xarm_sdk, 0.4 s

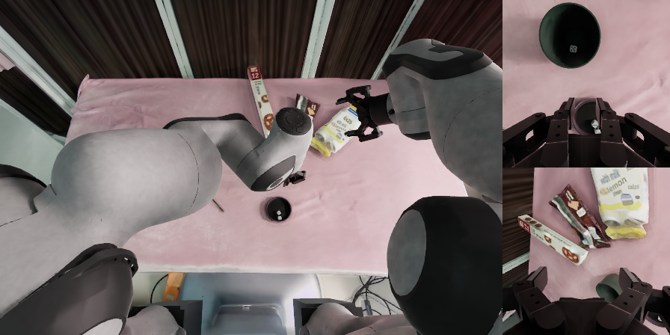R 556 -307 202, 34 54 -77, -76 -31 -57, 85. L 406 -121 103, 1 2 -100, -23 -97 -2, 26. Camera 119 -53 857, 40 2 -91, -2 -100 -3
right.set_servo_cartesian([556.2, -306.5, 201.9, -143.6, 17.8, -54.9])
right.set_gripper_position(847)
left.set_servo_cartesian([406.0, -120.5, 103.1, -179.0, -0.5, -13.4])
left.set_gripper_position(263)

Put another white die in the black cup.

right.set_servo_cartesian([556.0, -306.5, 202.0, -143.6, 17.8, -54.9])
right.set_gripper_position(850)
left.set_servo_cartesian([348.3, -117.7, 68.8, -180.0, 0.0, -4.0])
left.set_gripper_position(266)
